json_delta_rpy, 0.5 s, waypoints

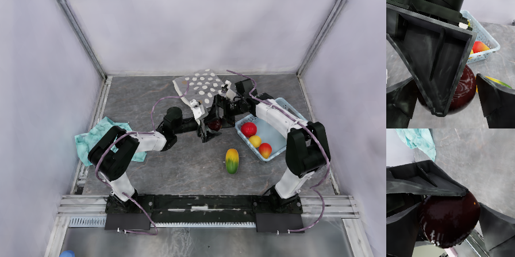R 310 -44 177, 13 79 -60, 13 -61 -78, 83. L 300 -55 181, 25 -97 -6, -97 -25 0, 89. Camera -165 16 950, 50 2 -87, 0 -100 -3

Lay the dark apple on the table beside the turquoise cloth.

{"right": {"grip": 0.86}, "left": {"position": {"x": 1.6, "y": -0.9, "z": -0.2}, "rotation": {"roll": -0.6, "pitch": 0.7, "yaw": 1.0}}}
